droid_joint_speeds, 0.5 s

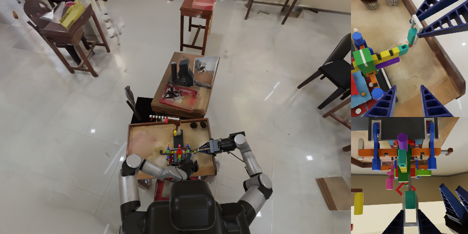R joints -43 -53 26 -66 -124 79 0, 416 -145 219, 3 86 -51, -100 3 -1, 18. L joints -86 33 -89 -125 22 74 -15, 355 -100 193, 62 -44 -66, -44 -88 17, 32. Camera 51 19 1338, 50 -1 -87, -4 -100 -2

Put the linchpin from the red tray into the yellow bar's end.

[-0.05, 0.02, 0.01, 0.04, 0.01, 0.00, 0.05, 1.00, 0.00, 0.00, 0.00, 0.00, 0.00, 0.00, 0.00, 0.68]
